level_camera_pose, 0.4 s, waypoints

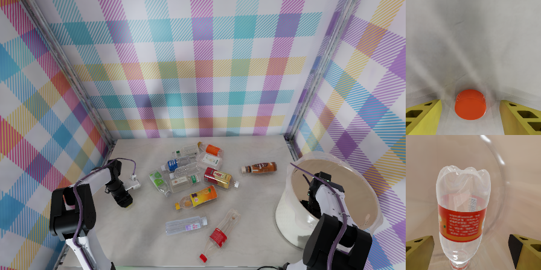R 431 809 279, 24 96 -11, 87 -26 -41, 74. L -422 875 419, 0 100 1, 68 1 -73, 59. Camera 888, -2 71 70, 100 3 0
R608702320524596489587474459074 L395719355500600501568501427059

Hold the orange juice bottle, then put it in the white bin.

R606704318522596485588474460075 L395718354500600499568500427059
